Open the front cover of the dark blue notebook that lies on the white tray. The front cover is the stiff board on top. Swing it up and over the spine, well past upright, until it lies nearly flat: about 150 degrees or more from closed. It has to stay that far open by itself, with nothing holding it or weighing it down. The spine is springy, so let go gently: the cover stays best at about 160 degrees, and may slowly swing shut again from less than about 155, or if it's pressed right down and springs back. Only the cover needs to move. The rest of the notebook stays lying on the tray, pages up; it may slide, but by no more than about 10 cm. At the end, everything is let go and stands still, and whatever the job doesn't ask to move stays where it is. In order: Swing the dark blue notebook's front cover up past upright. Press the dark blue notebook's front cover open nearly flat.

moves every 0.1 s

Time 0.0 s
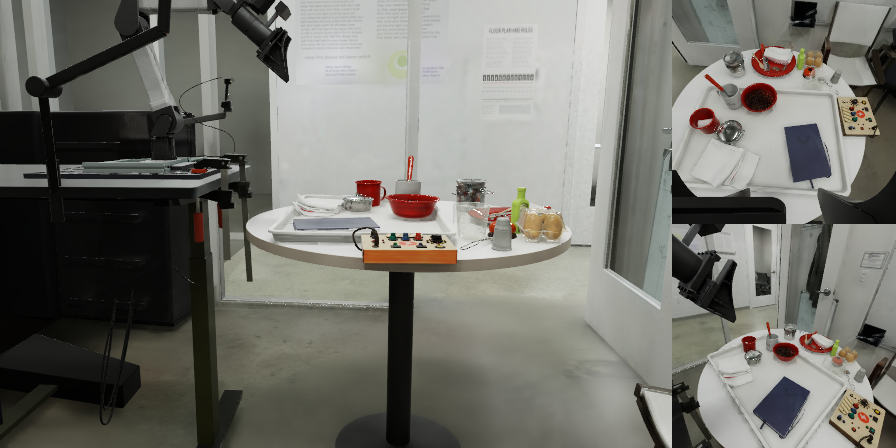C511 R467474627576565497498498400072

R504509495502499501500
R508518490504499501500
R512530484506498503500
R515544483507496505500
R515552485508494507500
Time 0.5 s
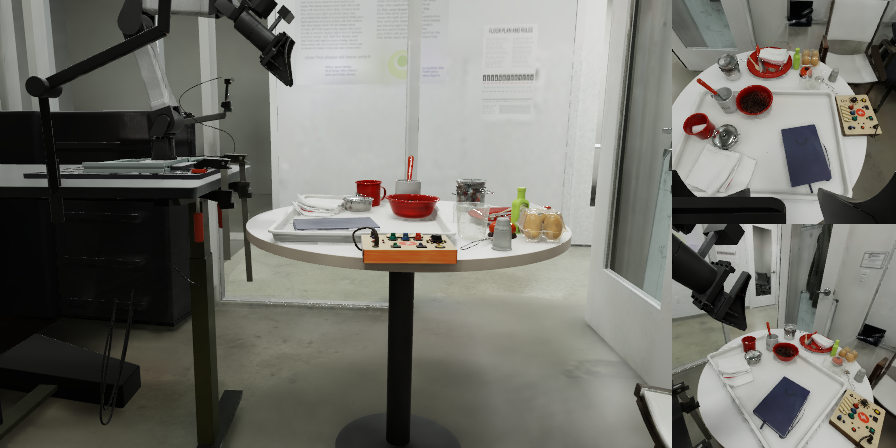C511 R470480620576566499495503400072

R516551487509493506500
R517546488509492504500
R517543487509492503500
R517544487509492503500
R515545487510493503500
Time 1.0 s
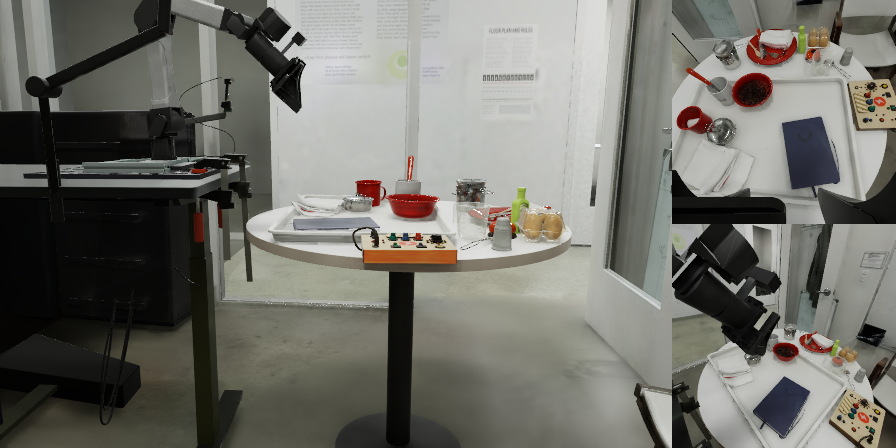C511 R477496612572569509499514401072

R514546488510493503500
R514546488510493503500
R514546487510493503500
R514544487509493503500
R516539485509493502500
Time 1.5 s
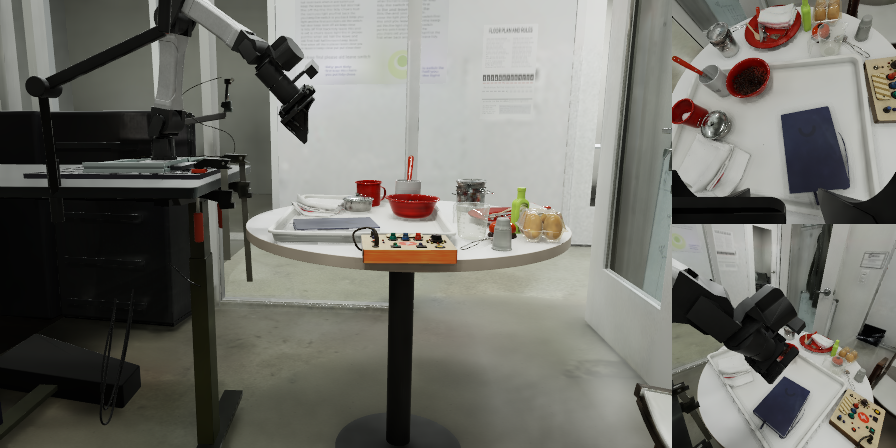C511 R481514605566572521502526403072

R519534484509493500500
R520533483508494500500
R518536483509494500500
R515539484509494502500
R514539485510494502500
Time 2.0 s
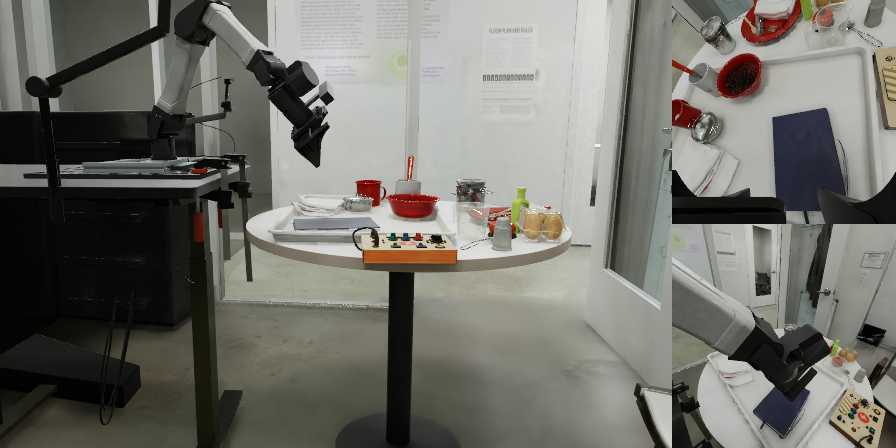C511 R489527596564571530505535407072

R513540485510494503500
R510539488510495503500
R506537491510495504500
R500531496509496505500
R498527498509496505500
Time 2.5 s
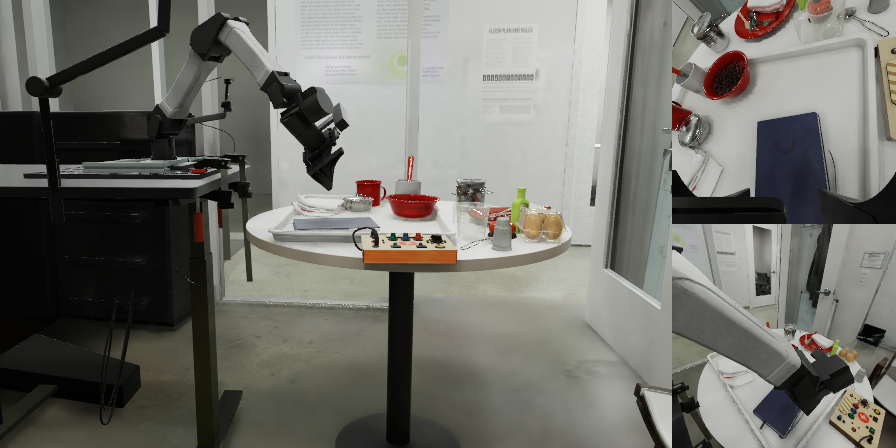C511 R496539589562569538508542410072

R497523499508496504500
R497522499508497504500
R495522500507497504500
R493521502507498505500
R493520503507498505500
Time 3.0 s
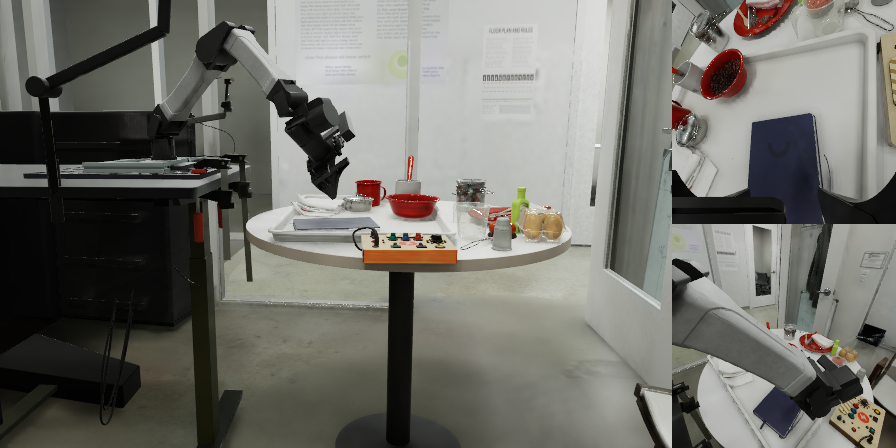C511 R498544586561568542510546412072

R493519503507498505500
R494519502506498504500
R493518502506499504500
R492516504506499504500
R491514505505499504500
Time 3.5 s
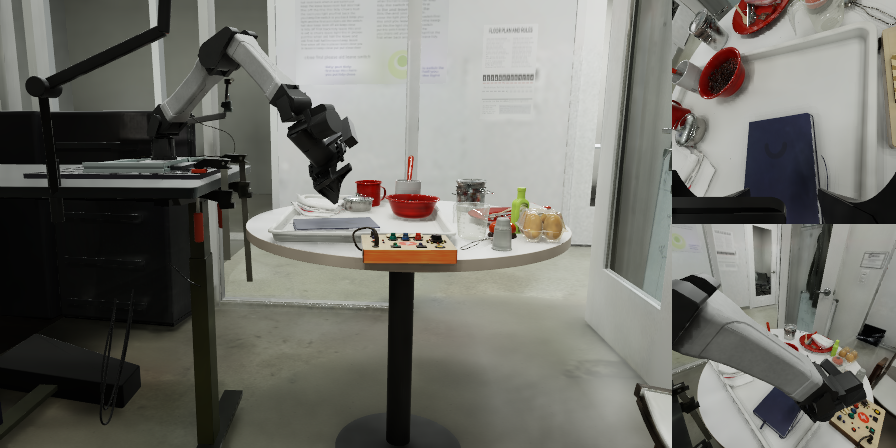C511 R499546585560567544510548413072

R491513505505499504500
R491512505504499504500
R492512505504499503500
R492512505504499503500
R492511504504499503500
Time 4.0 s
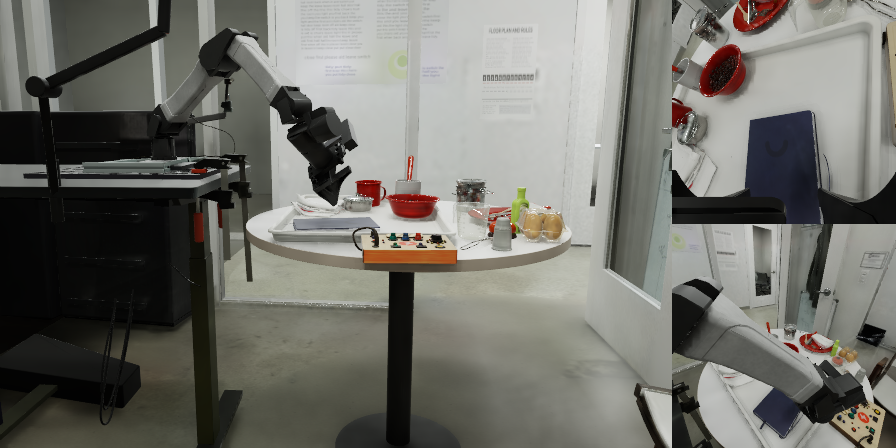C511 R498548586558567546510549414072

R494508503503500503500
R497503501
hold
R503497499
R502497499
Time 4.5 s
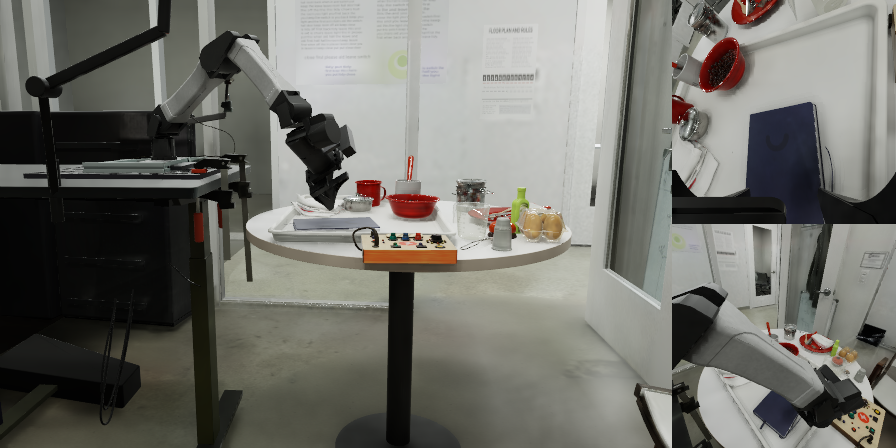C511 R497549587557567547509552415072

R502498499
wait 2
R504509500500499499500
R507519500500498499500
R510529501
R509536503
R507533505
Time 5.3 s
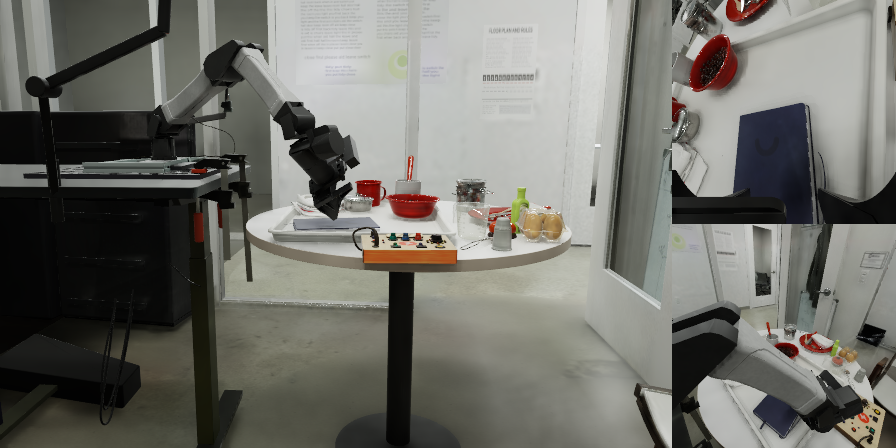C511 R499557586557567548510552415072

R508527505
R510518505
R510512505
R509508507
R506507509
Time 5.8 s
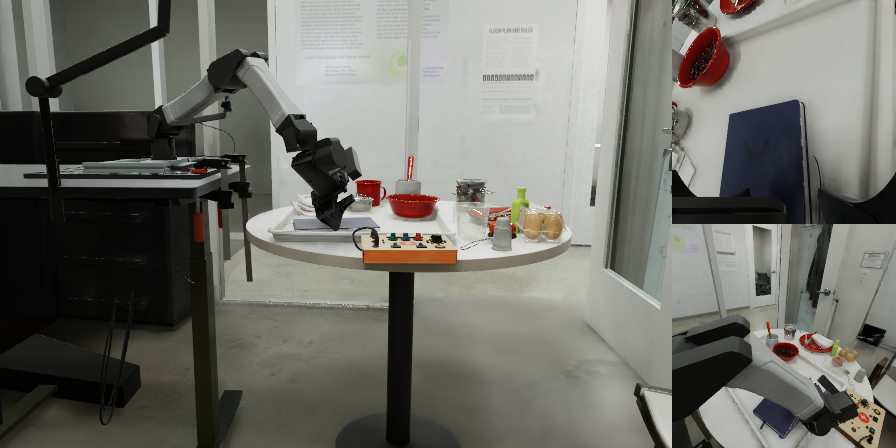C511 R500562586557567548511552415072

R504507511
R502507513
R499508514
R497507514
R498503512
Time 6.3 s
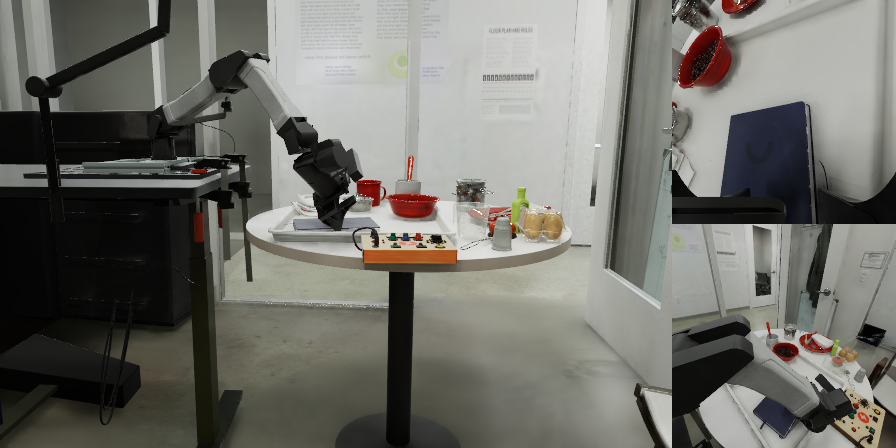C511 R501564589557566548511552415072

R500498510
R502491508
R503485507
R502477508
R502469510
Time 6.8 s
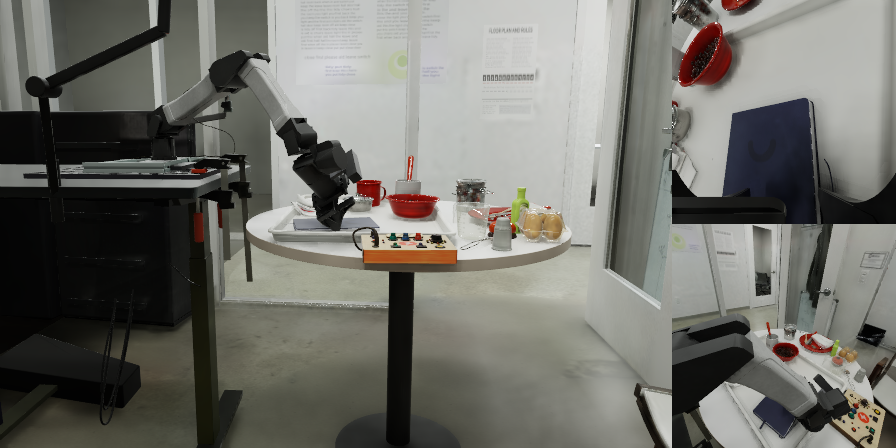C511 R500564590557567548510553416072

R503459514
R504452519
R501449526
R499450531
R497465527
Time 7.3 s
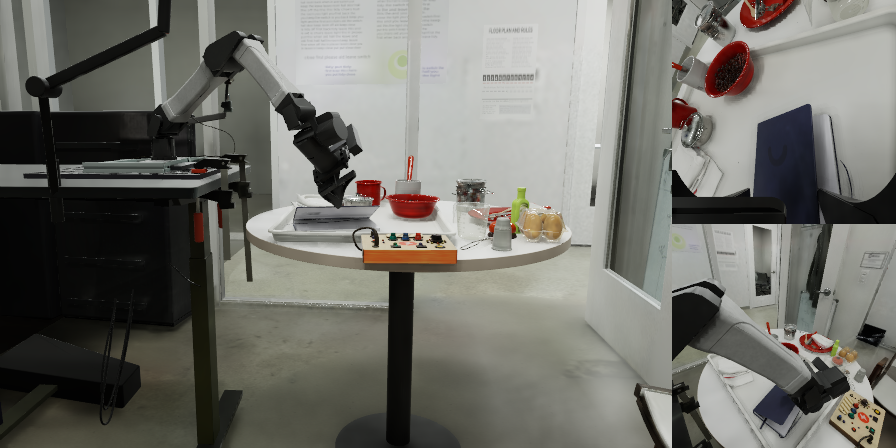C511 R502548595558566547512551415072

R497480519
R495493511500501504500
R493498507500501504500
R493498506500501504500
R493498506500501504500
